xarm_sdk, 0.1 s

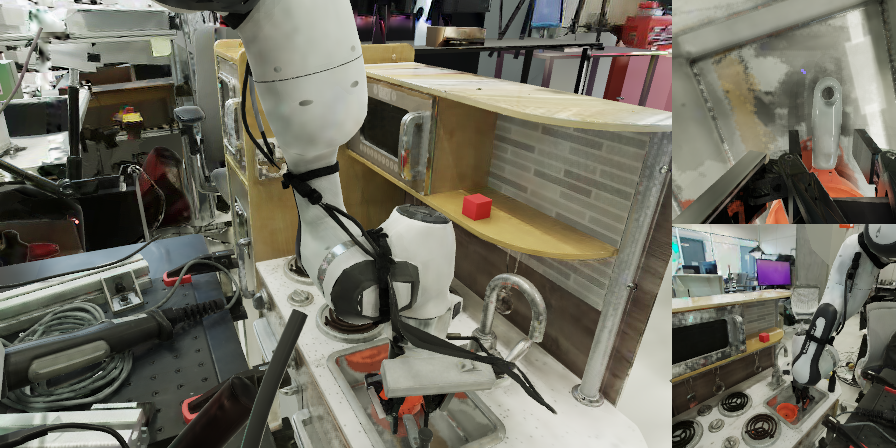R 574 -36 -40, -1 -4 -100, -97 22 0, 43. Camera 295 -485 534, 31 85 -42, 94 -34 0
arm.set_servo_cartesian([573.5, -36.3, -40.5, -179.8, -2.4, -102.9])
arm.set_gripper_position(413)

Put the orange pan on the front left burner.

arm.set_servo_cartesian([572.4, -35.9, -39.3, -180.0, -2.3, -103.1])
arm.set_gripper_position(370)
